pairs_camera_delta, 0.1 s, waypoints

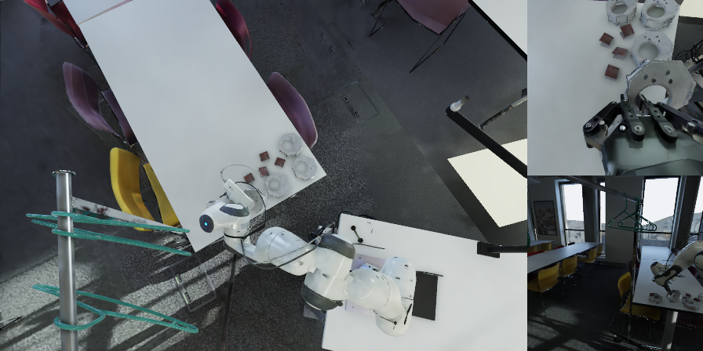R -98 98 1376, 32 -23 92, 73 68 -8, 23. Camera 1442, 0 -26 -97

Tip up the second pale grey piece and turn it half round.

position x=-9 y=-18 z=-27 rotation rx=+23.3 ry=+14.1 rz=-2.7 grip=-23
